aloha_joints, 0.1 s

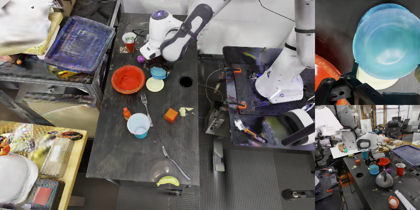R joints -11 30 3 -124 11 154 -101, 560 -58 50, 3 11 -99, -99 14 -1, 85. Camera 524 568 943, 3 -44 -90, -100 -5 -1
[-0.184, 0.520, 0.055, -2.156, 0.192, 2.681, -1.756, 0.96]

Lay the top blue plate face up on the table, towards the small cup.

[-0.174, 0.469, 0.043, -2.167, 0.182, 2.643, -1.736, 0.80]
